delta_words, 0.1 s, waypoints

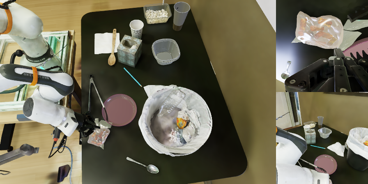R -205 929 278, 57 82 2, 2 -4 100, 1. Camera 994, 0 89 45, 100 0 0

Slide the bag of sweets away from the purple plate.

R right 8 near 35 tipnear 2 cw 3 tipright 3 open 1
